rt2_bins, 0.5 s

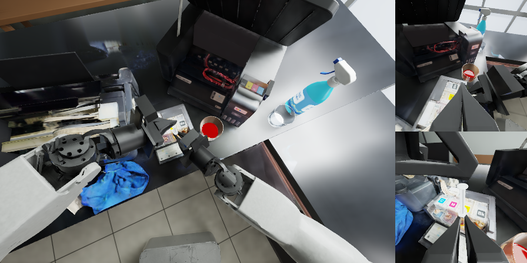R 726 -29 66, 72 61 -33, 65 -76 0, 8. L 735 -21 153, 42 -80 -43, -86 -50 9, 0. Base. Camera 598 -46 535, 28 -10 -96, -7 -99 8

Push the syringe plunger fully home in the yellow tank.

0 128 128 127 128 128 128 255 128 128 116 129 128 127 253 128 128 128
